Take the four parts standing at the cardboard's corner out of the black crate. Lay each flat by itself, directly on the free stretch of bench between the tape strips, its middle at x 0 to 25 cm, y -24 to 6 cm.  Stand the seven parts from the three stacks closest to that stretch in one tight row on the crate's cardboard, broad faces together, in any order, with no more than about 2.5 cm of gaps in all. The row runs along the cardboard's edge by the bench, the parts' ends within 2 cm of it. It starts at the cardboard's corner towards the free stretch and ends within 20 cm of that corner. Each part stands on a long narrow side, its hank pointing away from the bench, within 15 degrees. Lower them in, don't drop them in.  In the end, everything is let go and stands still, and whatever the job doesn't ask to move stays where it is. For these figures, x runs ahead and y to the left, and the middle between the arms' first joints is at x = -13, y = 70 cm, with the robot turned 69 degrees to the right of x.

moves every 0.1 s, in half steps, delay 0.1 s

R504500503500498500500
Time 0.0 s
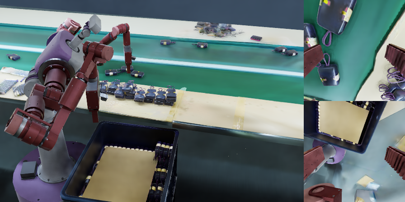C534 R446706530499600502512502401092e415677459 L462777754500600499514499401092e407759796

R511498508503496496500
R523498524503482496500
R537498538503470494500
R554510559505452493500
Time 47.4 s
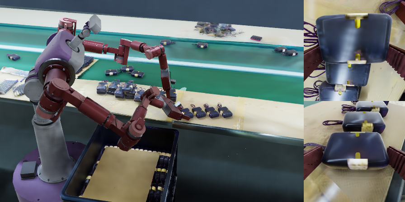C534 R553789642576557532539500408093e478741528 L529777677517599499498499400087e458727743

hold
R496488497 L498496500
R495478495 L498490498
R490458486 L499478496
R485440480 L499470496
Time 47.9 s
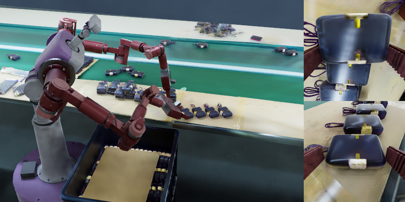C534 R552785641575557532539501408093e479739526 L529776677517599499498500400087e458727743

R468428459500490500500 L492468483499512494490
R450422442498482502500 L486468470499524490490
R431432433498470502500 L473472449497550481490
R417444433497460504500e458404362 L462474428492572473490
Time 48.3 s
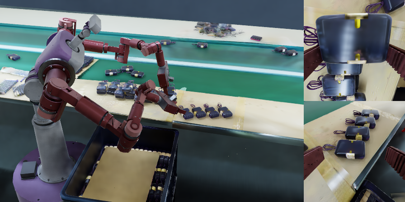C534 R542770632571558540549500413093e477728512 L526770671522597495482499402087e458726744

R414454428497458504500e441394366 L455484421484582471490
R411456432497456504500 L452490416478588470490
R409460432497456504500 L452496418473588476490
R411458434497456504500 L452500418470588481490
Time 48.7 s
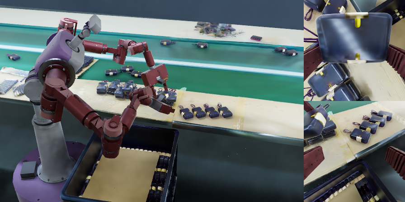C534 R522760619551561560576500435093e465709485 L517766653531588464425499433087e454733754

R416466451497456504500 L450500416466586487490
R420476468497456504500e442460455 L448498411465588493490
R434490498497462504500e482476487 L455496423468578499490
R446498526497468504500 L459494433471568504490
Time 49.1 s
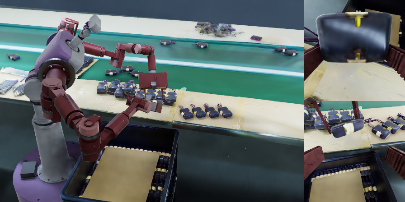C534 R503754610526564572594500466093e451699472 L507766635502573431400499496087e450741754

R467508531498480502500 L474496460481542503490
R488512527500490502500 L487496478491518505490
R495510518 L493496491496508501490
R498508512 L498498498
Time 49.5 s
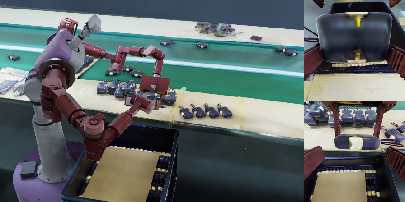C534 R498755615516565575598500479093e454699474 L502765628480564425403498524087e452742744

R501504506e507488505
Re504486503
hold
hold
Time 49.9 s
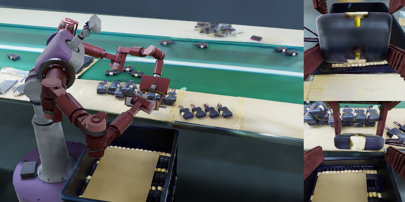C534 R497757616515565575598501479093e455699475 L502765628480563425403498524087e452741744

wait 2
R503498505500502502500
R509494507
R512498514500502502500
R513506520500504502500
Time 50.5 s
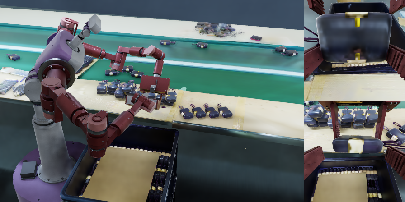C534 R499756618515565575598502478093e457698476 L502765628480563425403498524087e452741744

R509512522
R503516519e518492517
R502516516e516490515
R504514517
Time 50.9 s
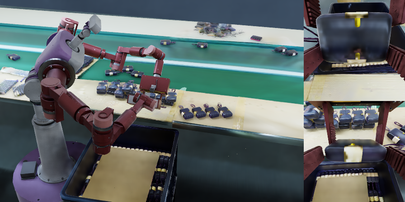C534 R500759622516565574597503477093e461698480 L502765628480563425403498524087e452741744

R502510510
R501506506
R502504502500500502460
R500502500500500502460
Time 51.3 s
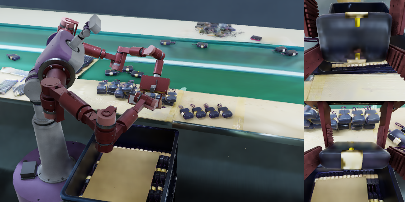C534 R501760624516565574597503477090e463698482 L502765628480563425403498524087e452741744

R500500500500500500460e502488502
R500500500500502500460e502488502
R500500500500500500460
hold
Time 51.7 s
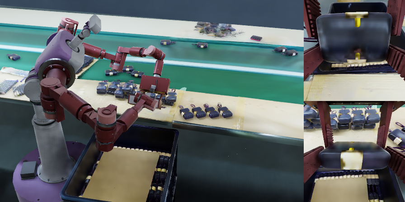C534 R501760624516565574597503477087e463697482 L502765628480563425403498524087e452742744

hold
hold
hold
L502500502500500500514
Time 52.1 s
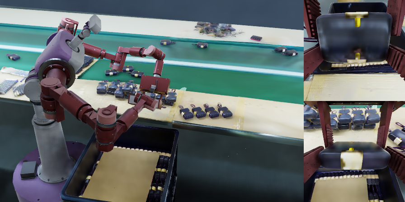C534 R501760624516565574597503477087e463697482 L502765628480563425403498524087e452742744

L501498504500500500507
R503498496 L504490513
R505496495500502502490 L507486521
R509498483494512513490 L514482530504494501500
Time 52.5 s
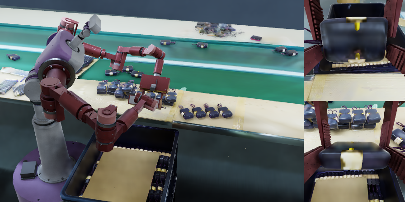C534 R501760624515565574597503477087e463696482 L502764629480563425403498525094e452741745

R510502473489520523490 L519480537506490499500
R513504468480534538490 L534486558514466498500
R515508464475548549490e529438539 L546494574523444497500
R516540462471556548490e537444552 L554502587530432500500
